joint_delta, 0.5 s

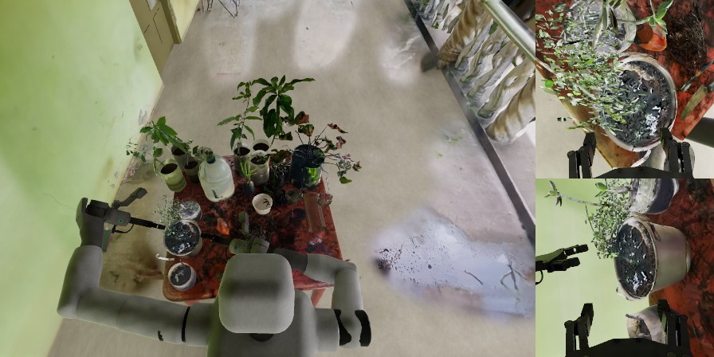R joints 42 14 -76 -106 124 -4 -37, 340 235 202, 34 84 -43, 2 -46 -89, 72. L joints -80 81 87 -64 -46 51 -80, 395 468 195, 18 -55 -81, -35 -81 47, 72. Camera -81 -17 1263, 57 1 -82, 2 -100 0

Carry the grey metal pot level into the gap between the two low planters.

done
